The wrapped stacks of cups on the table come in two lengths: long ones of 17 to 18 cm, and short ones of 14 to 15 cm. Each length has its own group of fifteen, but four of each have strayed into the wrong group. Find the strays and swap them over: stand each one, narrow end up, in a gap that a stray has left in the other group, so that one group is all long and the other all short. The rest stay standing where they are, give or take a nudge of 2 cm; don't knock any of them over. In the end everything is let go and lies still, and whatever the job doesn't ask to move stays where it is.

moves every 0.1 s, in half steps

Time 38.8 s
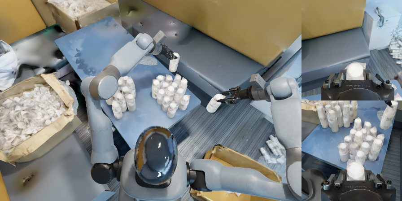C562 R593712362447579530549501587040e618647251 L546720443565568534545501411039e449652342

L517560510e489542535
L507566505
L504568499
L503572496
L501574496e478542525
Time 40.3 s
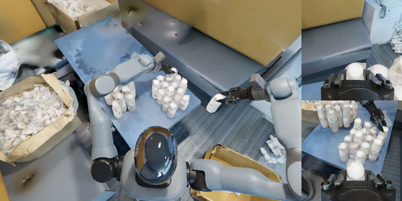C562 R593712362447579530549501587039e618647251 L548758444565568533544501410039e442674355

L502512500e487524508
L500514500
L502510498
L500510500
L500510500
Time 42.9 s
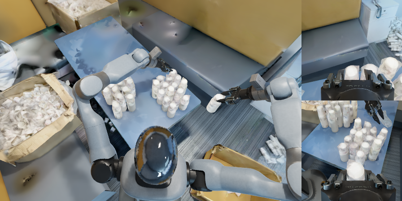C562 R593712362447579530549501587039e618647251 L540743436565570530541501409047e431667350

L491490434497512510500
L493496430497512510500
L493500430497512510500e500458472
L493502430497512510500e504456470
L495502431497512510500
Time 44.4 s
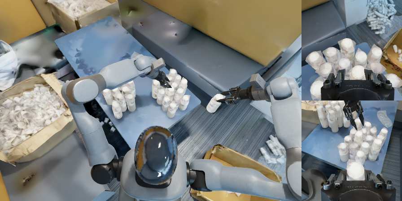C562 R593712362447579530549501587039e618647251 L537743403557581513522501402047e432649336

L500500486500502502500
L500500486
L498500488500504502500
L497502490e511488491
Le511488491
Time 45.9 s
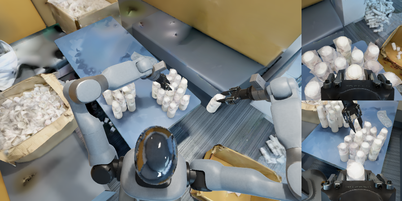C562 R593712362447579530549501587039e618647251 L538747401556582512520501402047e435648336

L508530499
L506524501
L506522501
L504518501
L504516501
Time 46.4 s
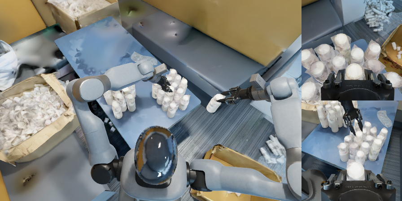C562 R593712362447579530549501587039e618647251 L540751401556582512520501402047e436650338

L504514501
L504516501
L502514500e494516511
L502512500e492514511
L500506500498498500478
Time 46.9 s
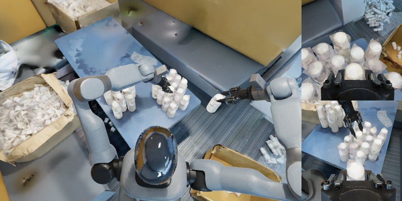C562 R593712362447579530549501587039e618647251 L540754401556582512520500402044e436652340

L500502502500500500478
L500502502500500500484
L500502502500500500485
L500502502500500500486
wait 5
L498474500
L498446500
L501414504
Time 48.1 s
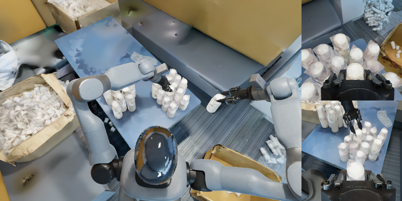C562 R593712362447579530549501587039e618647251 L540749400555583511519500402040e436650338

L505400507
L505396505
L505396505
L505400505
L505404505
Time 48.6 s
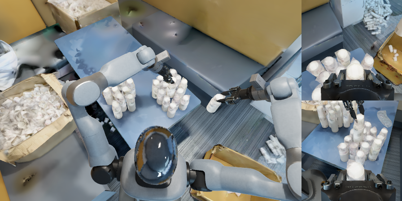C562 R593712362447579530549501587039e618647251 L540725401556582511520499402040e436643331

L503442505e516474474
L504476503e512484484
hold
L502496498
L502494498
L502494498
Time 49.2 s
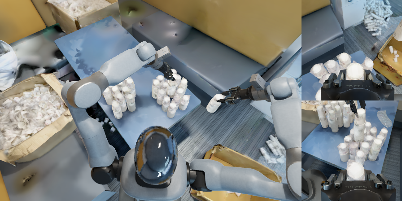C562 R593712362447579530549501587039e618647251 L540721401556582512520500402040e437640328

L502496498
hold
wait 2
L496472499
L490444499500498500490
L469436504502492498490
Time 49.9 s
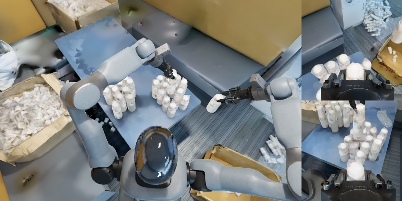C562 R593712362447579530549501587039e618647251 L539714400556582512521500402040e437638325

L452448499502488498490e487468446
L436468495500484500490e482466437
L430482493502484502490
L427492490500484500490
L427496490500484500490e476480442
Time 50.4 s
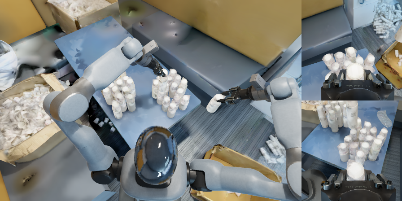C562 R593712362447579530549501587039e618647251 L523707399554582520534500406040e429633312

L429498488500484500490e491476436
L427498488500484502490
L427498490500484502490
L429496490500484500490
L431496489500484500490e500484439
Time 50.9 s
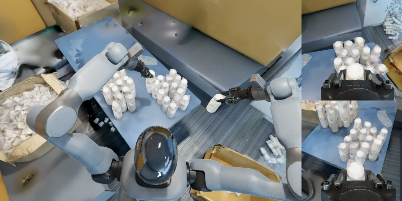C562 R593712362447579530549501587039e618647251 L505706397551582527547501412040e424629298

L429496488500484500490e513480437
L427496490500484502490
L427496490500484500490
L429496490500484500490e503492450
L429496490500484500490e517488448
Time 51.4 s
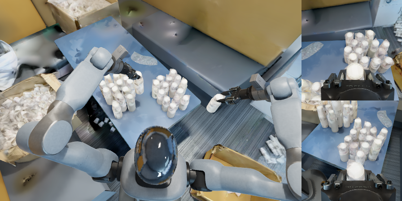C562 R593712362447579530549501587039e618647251 L487704394546582534559501419040e424627284

L429496490500484500490
L429496490500484500490
L427496490500484500490e514494457
L428496492500484500490e526492459
L429496490500482500490
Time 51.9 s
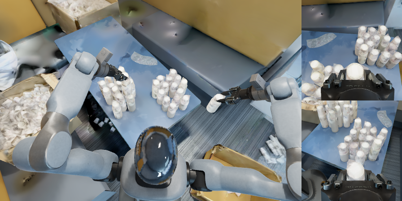C562 R593712362447579530549501587039e618647251 L469703392540582541570501429040e427625273

L429496490500484500490
L429496490500484500490
L429498490500484500490e520496472
L429502490500484500490e525494477
L429506490500484500490
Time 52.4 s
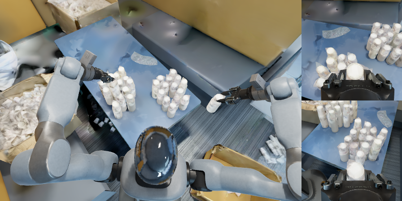C562 R593712362447579530549501587039e618647251 L451702390534582546580501440040e428625266

L435522491500484500490
L443534492500486500490
L467554493498492500490e501498504
L484564496e500498514
L495576495
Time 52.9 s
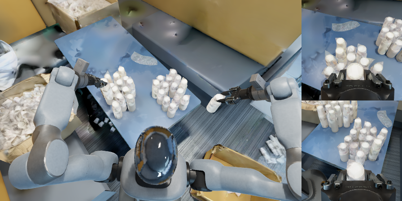C562 R593712362447579530549501587039e618647251 L440713389530582549584502446040e427626266

L499578496
L503580496
L503578496
L503578496
L503578494
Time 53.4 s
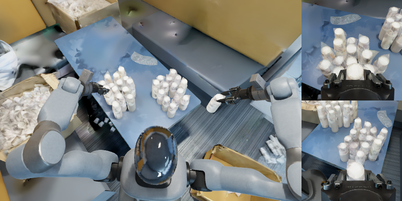C562 R593712362447579530549501587039e618647251 L440731389530582549584501446040e422627272

L503578494e459516531
L501574494e457518531
L505548497
L503538496
L500538500
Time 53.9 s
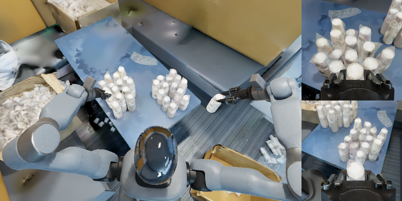C562 R593712362447579530549501587039e618647251 L440744389530582549584501446040e416630278

L501540496
L501532496
L500522498
L500520498
L500518498
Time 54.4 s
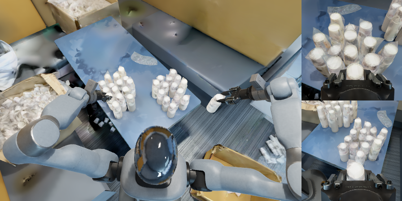C562 R593712362447579530549501587039e618647251 L441750389530582549584501446040e414631282

L500518498
L500516498e485508506
L498516498e483510506
L500516498
L500512500
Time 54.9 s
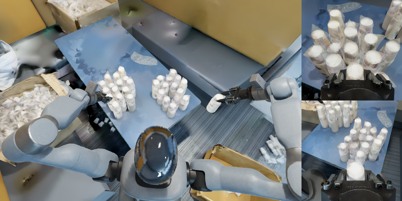C562 R593712362447579530549501587039e618647251 L440753388530582549584501446040e412632283

L502508498
L502504500
L502504500500500500514
L500504500500500500508
L500502500500500498505
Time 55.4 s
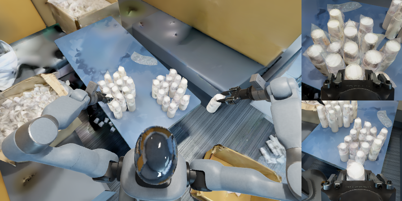C562 R593712362447579530549501587039e618647251 L440754389530582549584501446047e411632283

L500502498
hold
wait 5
L497476494
L492450487
L488440502499510504500
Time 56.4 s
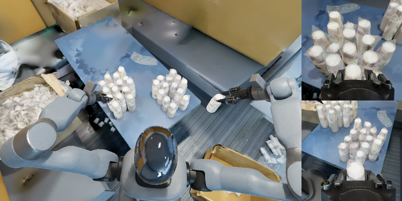C562 R593712362447579530549501587039e618647251 L440749386532582547583499445047e412632281

L485446520497520506500
L483462548497522508500
L483480564497524508500
L489492569495526505500e477524580
L489496569495524505500e479528578
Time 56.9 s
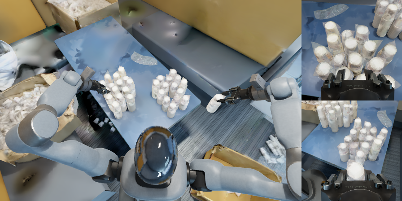C562 R593712362447579530549501587039e618647251 L438743397537586535568501427047e411634291

L492494547499512504500
L493496539500510502500
L495498536498514502500
L493500539497514504500
L495498534499510504500
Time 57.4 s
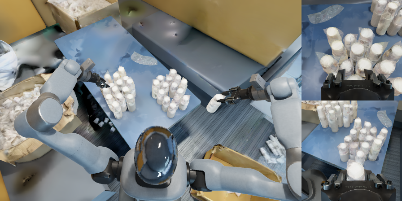C562 R593712362447579530549501587039e618647251 L437743406539588529559500419047e410637303

L496498526500508502500
L497498520498506502500
L497498520500506502500
L498498518500506502500
L498500514500504502500
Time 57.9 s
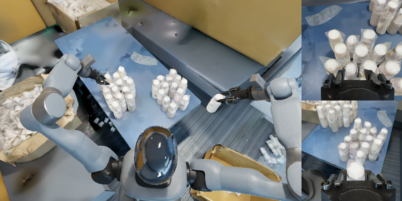C562 R593712362447579530549501587039e618647251 L436742410539588526555500416047e411639309

L498500514500504502500
L500498514498506502500
L498498512
L499498508e495504503
Le492502497
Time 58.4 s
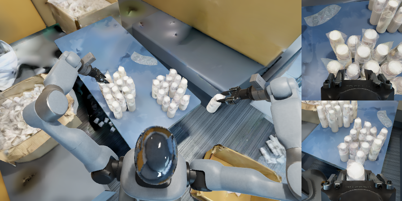C562 R593712362447579530549501587039e618647251 L436742412539589524552500415047e412640312

hold
hold
hold
L503522505
L507544507
L512558504
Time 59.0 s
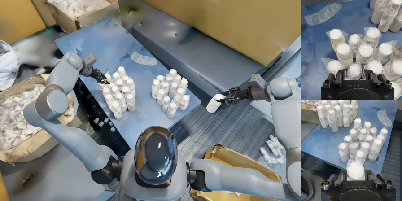C562 R593712362447579530549501587039e618647251 L436746414539589525552501415047e411642313

L512554502
L508534501e487514508
L508528501e485514506
L506528503
L506532501
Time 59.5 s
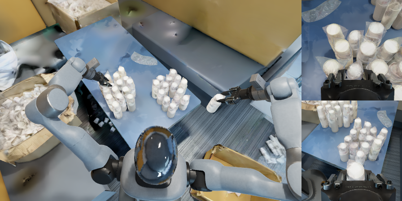C562 R593712362447579530549501587039e618647251 L438756415539589524552500415047e409646317

L506526501
L506520501
L504516501
L504514499
L504514499
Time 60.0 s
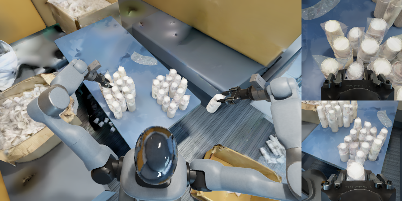C562 R593712362447579530549501587039e618647251 L438760415539589524552500415047e409647319

L504514501
L504514501
L504510501
L502504498502500500478
L502502498502500500478
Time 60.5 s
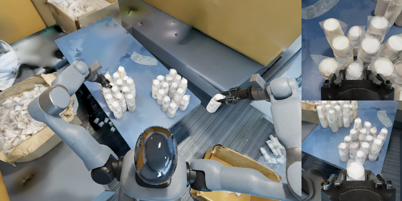C562 R593712362447579530549501587039e618647251 L439762416538589525552501415041e409648320

L502500498500500498484
L500500500500500498486
L500500500500500500486
L502500500500500500486
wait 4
L500466500
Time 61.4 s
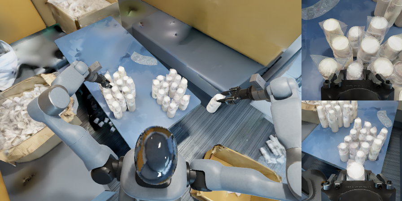C562 R593712362447579530549501587039e618647251 L439762415539589524552500415039e409647319

L500430500
L499396506
L497386506
L495382505e499480462
L495380507e497484465
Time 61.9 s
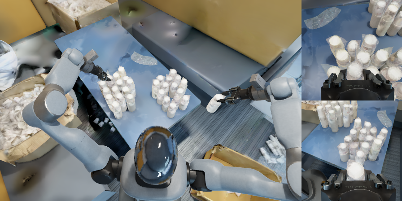C562 R593712362447579530549501587039e618647251 L439737414539589523552500415039e411641312

L499384508
L497388508
L497432506
L495474507
L496502499
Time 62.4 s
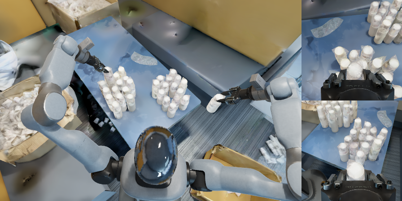C562 R593712362447579530549501587039e618647251 L439720415539589525552501415039e413638308

hold
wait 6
L510474499
L521450497500504500490
L545446498502508500490
L557460498502510500490
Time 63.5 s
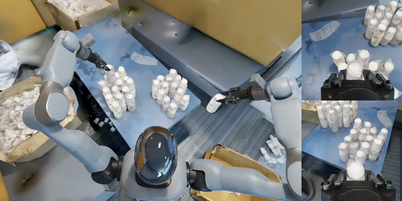C562 R593712362447579530549501587039e618647251 L445713414540589523549500413039e416636308

L568480491500512500490
L570490491502512500490
L572498490500512500490
L572500490500512500490
L572500490500512500490
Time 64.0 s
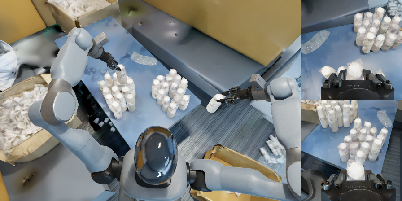C562 R593712362447579530549501587039e618647251 L462711412542589519540501408039e422634309

L572502490500512500490
L572502490500514500490
L572502490500514500490
L572502490500512500490
L572502490500512500490
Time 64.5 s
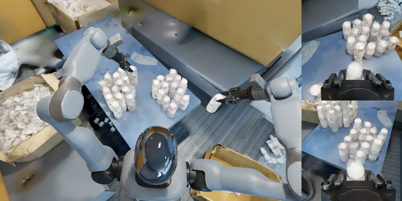C562 R593712362447579530549501587039e618647251 L479711410544589515530501405039e428633311

L572502490500512502490
L570502489500512500490
L572500492500512500490e513506520
L570500491500512500490e511508524
L572498492500512500490
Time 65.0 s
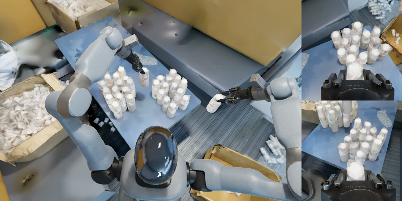C562 R593712362447579530549501587039e618647251 L497711407545589510520501402039e433634316

L572498492500512500490
L574500490500512500490
L570500491500512500490e517510525
L572500492500512500490e514514528
L572498492500512498490
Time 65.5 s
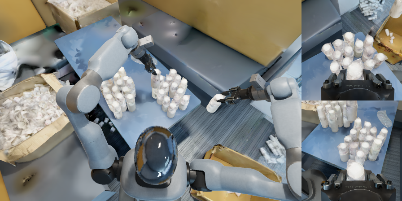C562 R593712362447579530549501587039e618647251 L514712404545589505510501400039e439635321

L572500490500514498490
L572500490500514500490
L570504491500512500490
L572508492500512498490e522520531
L564524493500510498490e511526536
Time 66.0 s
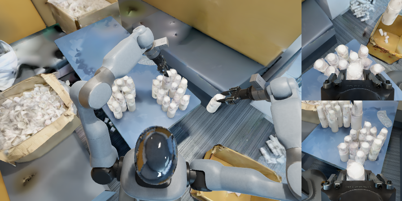C562 R593712362447579530549501587039e618647251 L532713402546589500499501400039e447638327

L560534492500510498490
L544548492500508500490
L533556494
L517564494e487528533
L509570493e479532534
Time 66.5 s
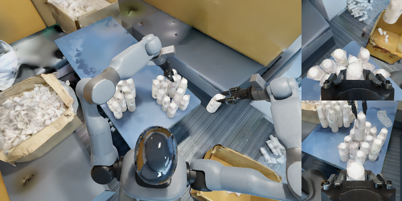C562 R593712362447579530549501587039e618647251 L540726402546589499495502400039e448644334

L505570493
L503572494
L503570494
L501570494e486534530
L501572494e483538534
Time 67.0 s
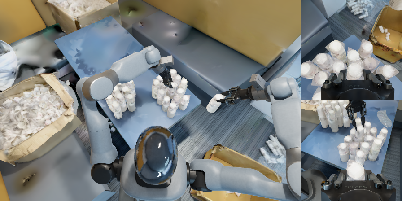C562 R593712362447579530549501587039e618647251 L540744402546589499495502400039e445650340

L503566494
L505542495
L503532496
L502532500
L501536496e491526519
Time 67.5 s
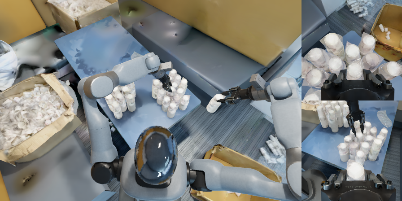C562 R593712362447579530549501587039e618647251 L540755401546589499494501400039e444655344

L500528498e488526516
L503518496
L502514498
L502512498
L502512500
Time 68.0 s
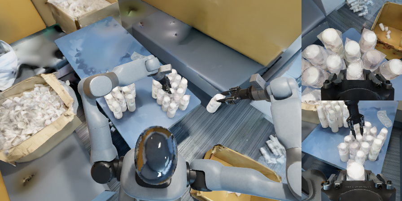C562 R593712362447579530549501587039e618647251 L540759401546589498495501400039e442658346

L502514498
L500514500
L500514498
L500510500
L502504500e495512507
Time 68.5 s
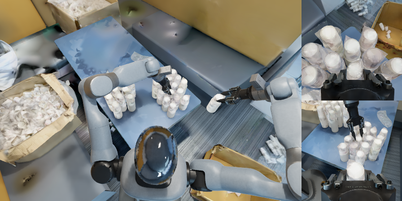C562 R593712362447579530549501587039e618647251 L540762401546589498494501400039e442660347

Le493510505
L502500500500502500514
L500500500500502500508
L502500500500500500505
hold
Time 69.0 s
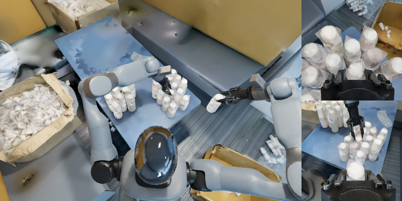C562 R593712362447579530549501587039e618647251 L540762401546589498494501400047e441660347

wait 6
L492472499
L486444500
L483424506
L481424507500496498500
L468438516500486498500
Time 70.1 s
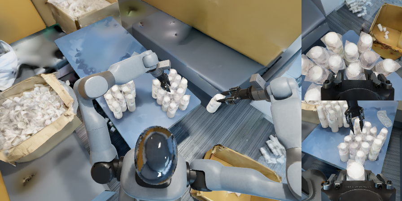C562 R593712362447579530549501587039e618647251 L536749401546589498496500400047e439655343

L454450526503478496500
L440472528501476496500
L438488528500476498500
L461496519500486500500e493478479
L470496512500490498500e503474478
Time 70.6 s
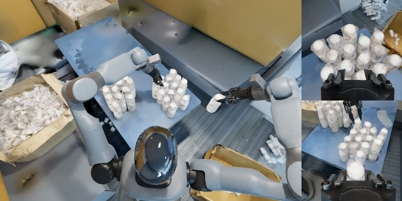C562 R593712362447579530549501587039e618647251 L524743407548588507514501401047e430651338

L465498517500488498500
L459500521500486498500
L472498514500488498500
L479496509500492498500e508480483
L481498507500494500500e517476482
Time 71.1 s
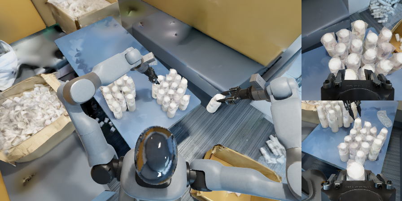C562 R593712362447579530549501587039e618647251 L517743411548587512523500403047e429649335

L483500508500494502500
L487498506500494500500
L487498506
L487496506500496498500e510486489
L487498506500494498500e512484487
